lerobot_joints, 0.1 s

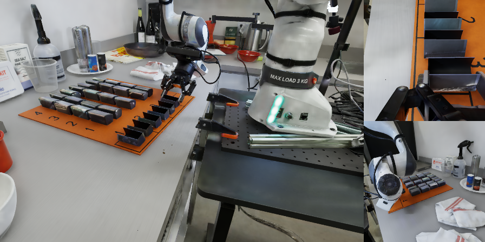R joints 3 44 -38 -133 72 102 0, 346 -88 26, 8 79 -61, 100 -10 1, 64. Camera 94 594 350, 25 -83 -50, -95 -32 5
{"j1.pos": 2.7, "j2.pos": 44.5, "j3.pos": -38.4, "j4.pos": -132.6, "j5.pos": 71.6, "j6.pos": 101.5, "j7.pos": -0.4, "grip.pos": 73}

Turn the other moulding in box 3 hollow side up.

{"j1.pos": 1.9, "j2.pos": 45.8, "j3.pos": -37.7, "j4.pos": -131.3, "j5.pos": 70.5, "j6.pos": 100.1, "j7.pos": -0.7, "grip.pos": 63}
